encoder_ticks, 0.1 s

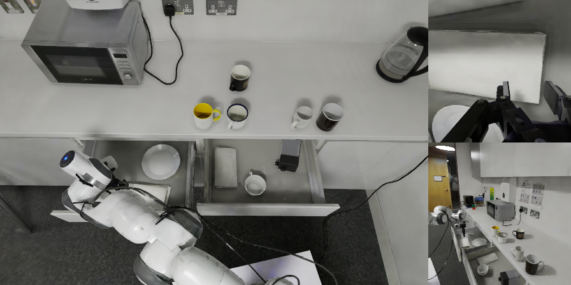R joints 43 67 -6 -52 -4 104 61, 576 432 -119, -9 -28 -96, 31 90 -29, 46. Camera 134 113 1073, 44 -10 -89, -21 -98 0
2536,2807,1984,1456,2002,3235,2740,46

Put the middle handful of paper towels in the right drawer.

2542,2827,1983,1481,2011,3229,2751,45
